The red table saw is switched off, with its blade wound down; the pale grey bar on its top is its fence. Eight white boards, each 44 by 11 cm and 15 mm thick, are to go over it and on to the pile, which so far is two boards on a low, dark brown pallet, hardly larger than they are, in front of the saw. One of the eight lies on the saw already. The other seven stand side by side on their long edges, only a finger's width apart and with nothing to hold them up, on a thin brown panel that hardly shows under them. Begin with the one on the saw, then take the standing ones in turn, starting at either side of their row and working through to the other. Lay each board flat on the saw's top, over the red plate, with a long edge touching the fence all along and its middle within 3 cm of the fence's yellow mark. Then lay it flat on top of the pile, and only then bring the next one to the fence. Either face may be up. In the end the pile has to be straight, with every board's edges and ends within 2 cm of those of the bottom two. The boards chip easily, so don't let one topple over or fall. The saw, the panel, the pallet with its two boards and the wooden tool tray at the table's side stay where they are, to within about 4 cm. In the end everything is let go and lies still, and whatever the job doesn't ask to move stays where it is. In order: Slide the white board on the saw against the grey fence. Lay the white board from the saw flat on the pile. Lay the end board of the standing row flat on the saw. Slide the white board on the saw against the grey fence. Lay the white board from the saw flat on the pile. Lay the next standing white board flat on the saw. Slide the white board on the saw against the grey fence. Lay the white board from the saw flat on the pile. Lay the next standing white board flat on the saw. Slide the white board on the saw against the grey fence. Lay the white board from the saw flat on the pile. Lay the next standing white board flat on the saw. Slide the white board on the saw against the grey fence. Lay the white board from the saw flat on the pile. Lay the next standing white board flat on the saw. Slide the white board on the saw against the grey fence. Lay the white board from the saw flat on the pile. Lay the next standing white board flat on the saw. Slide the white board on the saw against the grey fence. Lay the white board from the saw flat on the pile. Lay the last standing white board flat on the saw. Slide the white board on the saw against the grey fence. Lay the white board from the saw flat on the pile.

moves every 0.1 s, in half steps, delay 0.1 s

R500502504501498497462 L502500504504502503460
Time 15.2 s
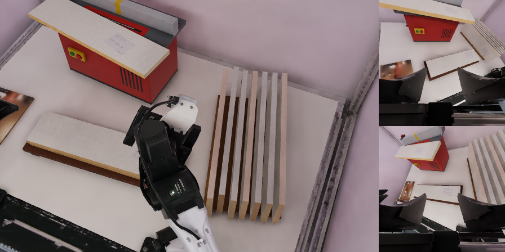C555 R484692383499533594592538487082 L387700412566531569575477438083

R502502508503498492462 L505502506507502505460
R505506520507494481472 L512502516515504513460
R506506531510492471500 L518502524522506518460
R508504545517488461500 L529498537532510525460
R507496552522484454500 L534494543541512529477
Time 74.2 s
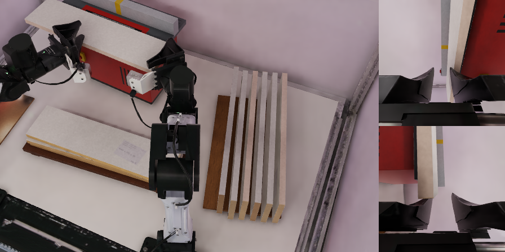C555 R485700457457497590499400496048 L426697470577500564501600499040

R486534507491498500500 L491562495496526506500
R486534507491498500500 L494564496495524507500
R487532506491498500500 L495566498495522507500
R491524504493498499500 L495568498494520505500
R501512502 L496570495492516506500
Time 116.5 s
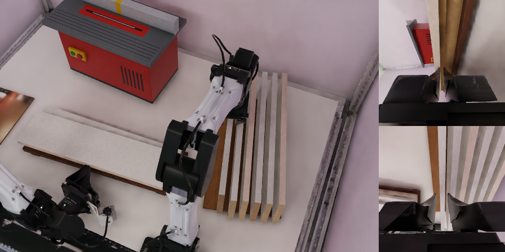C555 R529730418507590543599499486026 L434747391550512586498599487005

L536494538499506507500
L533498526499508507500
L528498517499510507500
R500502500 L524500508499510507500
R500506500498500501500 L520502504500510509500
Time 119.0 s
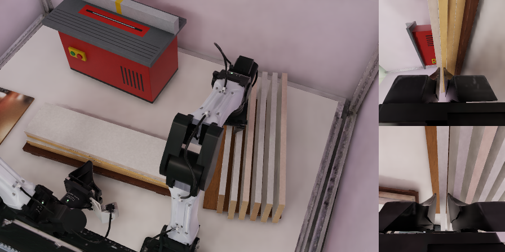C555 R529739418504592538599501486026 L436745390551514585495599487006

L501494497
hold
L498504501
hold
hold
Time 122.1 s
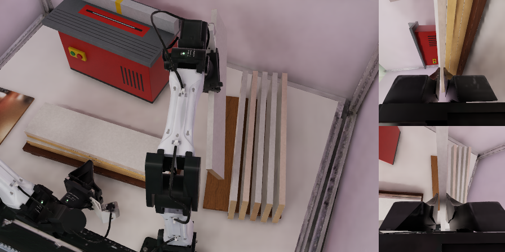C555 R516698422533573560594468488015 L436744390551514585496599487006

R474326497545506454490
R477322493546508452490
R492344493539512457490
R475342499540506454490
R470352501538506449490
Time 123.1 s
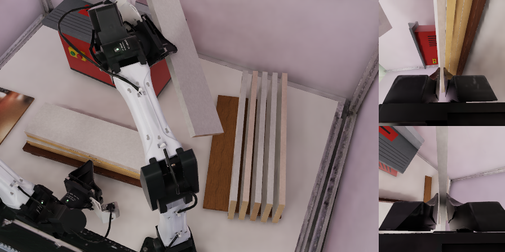C555 R486669429544539581569428497015 L436744390551514585495599487006

R460386524538502464490
R457394525537500467490
R451402528535498467490
R444412531533494471490
R441422535531492472490
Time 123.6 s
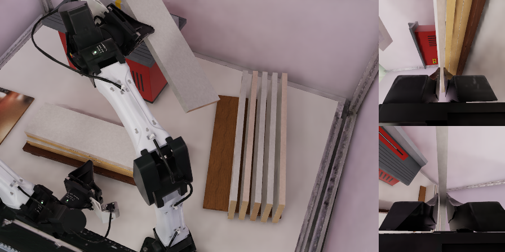C555 R474663436541524588556417497015 L436744390551514585495599487006

R438428537529490473490
R461430521527496483490
R459430522528496484490
R456428523529492486490
R442428532530488483490
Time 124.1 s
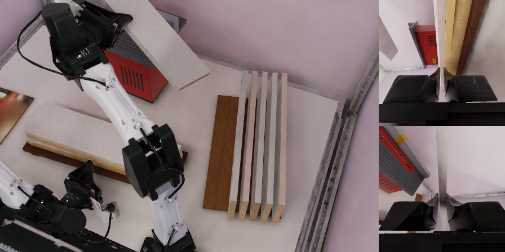C555 R461662445534513593541409498015 L436744390551514585495599487006

R453434523527490487490
R446438526527486487490
R441436529528484489490
R432432535532482487490
R445432524530484492490
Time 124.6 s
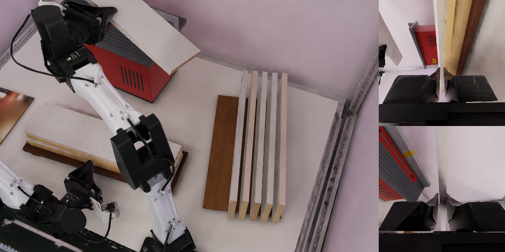C555 R450665454527507596529404499015 L436744390551514585495599487006

R441434524530484492490
R442426523533484495490
R440420527536484496490
R439432529537484498490
R440442527535484499490
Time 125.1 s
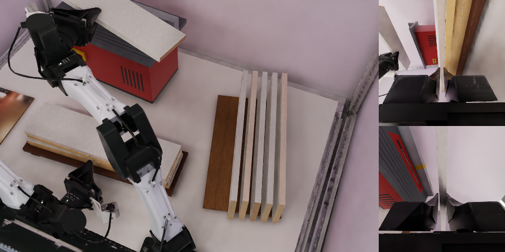C555 R437674463517504598516401501015 L436744390551514585495599487006

R457430512535486503490
R471432500535490508490
R483434493536494510490
R492444488536496514490
R494462487532496511490
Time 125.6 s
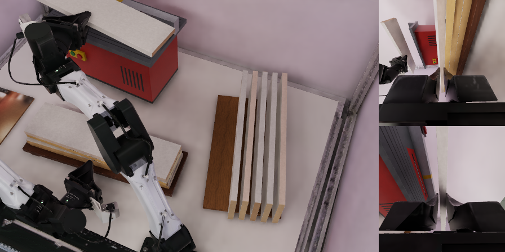C555 R431681467512500599511401499015 L436744390551514585495599487006

R492476488528496511490
R492478488527498509490
R491476491527498509490
R489476492526496508490
R488480493522496505490
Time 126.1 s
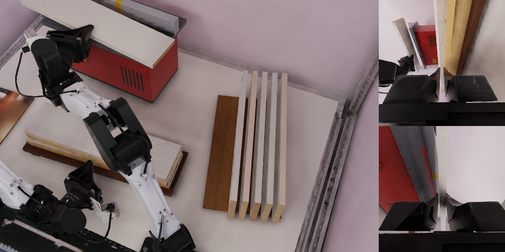C555 R431695468512501599508400500015 L436744390551514585495599487006

R485486492519496502490
R484492494515494499490
R484498494512494497490
R484494494510494497490
R484502494508496498490
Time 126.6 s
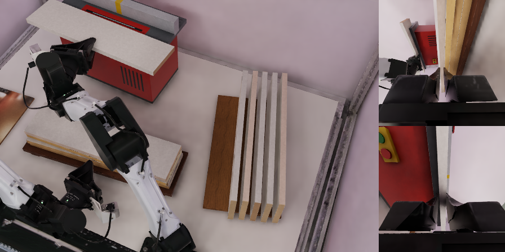C555 R430704468511503599501400503015 L436744390551514585495599487006

R483506497505496497490
R483512497504496498490
R483510497
R485510496
R485508496500496500536
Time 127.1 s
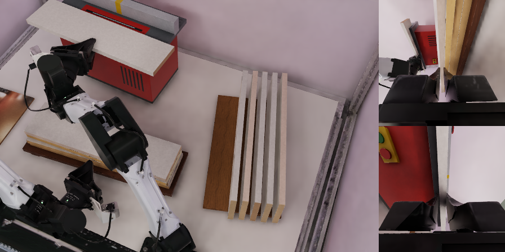C555 R430705468511501599500400501015 L436744390551514585495599487006

R484508494500496500536
R485508496500496500532
R484506494
R487504495
R490502498
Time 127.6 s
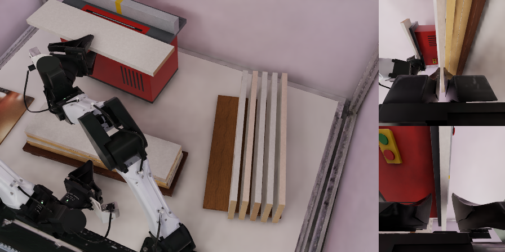C555 R429706467510502600499400502050 L436744390551514585495599487006

hold
R497494495
R492488488503502501500
R485488478501504502500
R482486471
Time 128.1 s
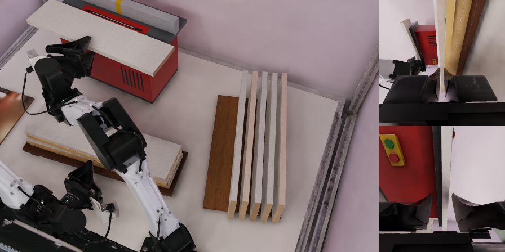C555 R427707467508501600500400502050 L436744390551514585495599487006

R486484471500508500500
R494484474500510500500
R503482479500512500500
R509482487500510500500
R506482486500510500500
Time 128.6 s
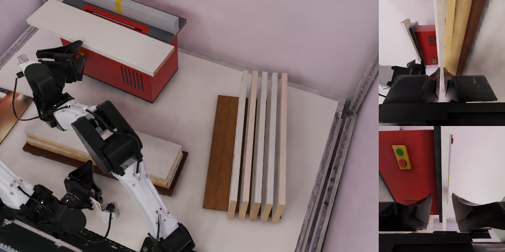C555 R422706462508501600500400501050 L436744390551514585495599487006

R504482485500510500500
R502482481500510500500
R501482484500508500500
R506482490500508500500
R511482495500508500500
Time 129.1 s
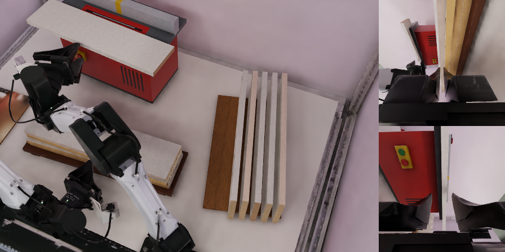C555 R420706460510501600500400501050 L436744390551514585495599487006

R514482498500508500460
R513482498500506500460
R513482498500506500461
R510482497500506500488
R508482498501504502495
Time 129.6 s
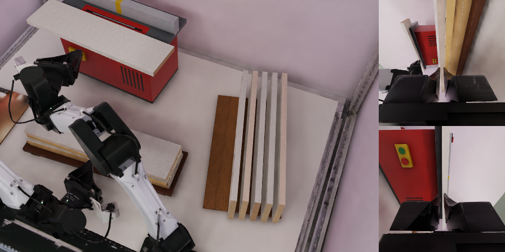C555 R421707460511502599499400502000 L436744390551514585495599487006

R506480499
R504478500
R503480501
R502482499
R504482498
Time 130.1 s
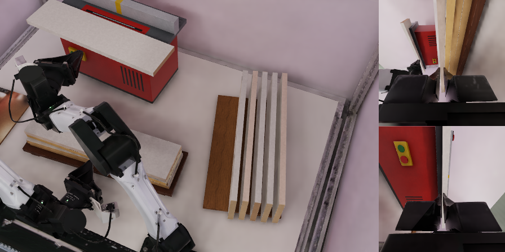C555 R421706460513502599499400502000 L436744390551514585495599487006

R504486498
R502490499
hold
hold
R501506502
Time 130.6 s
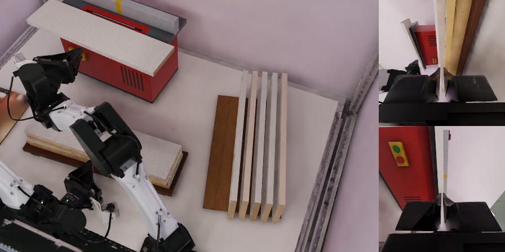C555 R422704459513501599500400501000 L436744390551514585495599487006

R501506502
R501506502
R498506501
R498504501
R498504501
R498504501
R498504501
R502504508
R507502514502496499500
R515502531502492499500
R522500545502488499500
R531500560502484499500
R533500569501480497500
R528502567501474497500
R528500567501472497500
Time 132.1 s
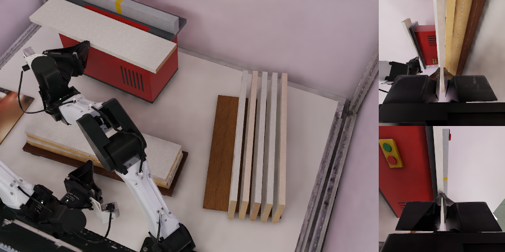C555 R427704468505501600501400501000 L436744390551514585495599487006

R525500561503472496500
R520500555503474496500
R511500541503478496500
R506500531503482496500
R514502524503490496500
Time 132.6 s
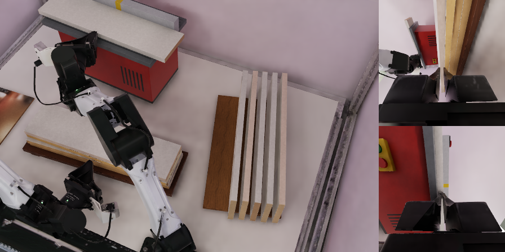C555 R429704476491501600501400501000 L436744390551514585495599487006

R519500522
R525502519
R527502518
R525502510501506497500
R521502503501510497500
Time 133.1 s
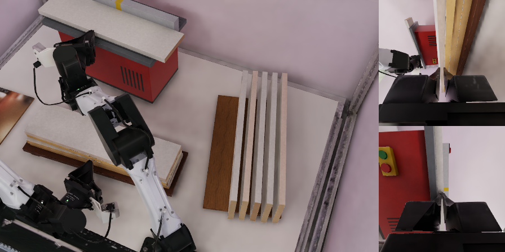C555 R428704476487501599501400501000 L436744390551514585495599487006

R511502481502518499500
R503502461502524499500
R510502433502526499500
R515504411501520497500
R507502417499512498500
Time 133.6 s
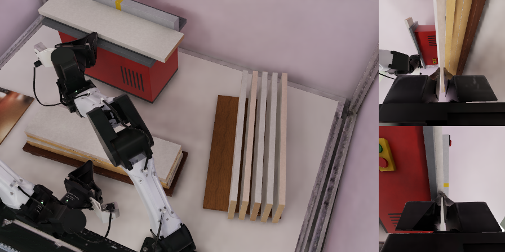C555 R431706471496502600500400502000 L436744390551514585495599487006

R519486420502500499540
R538482426505492502540
R551490427503488501540
R554484432505480502521 L499492503
R557478444506476504517 L497486504502502499500
